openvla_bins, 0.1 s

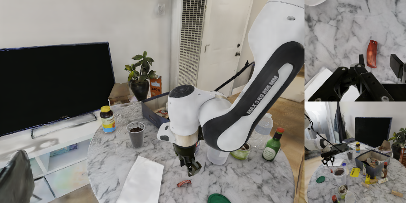R 135 262 572, 16 85 51, 42 41 -81, 46. Camera 583, -2 -89 -46

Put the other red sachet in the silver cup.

127 131 128 128 129 129 133
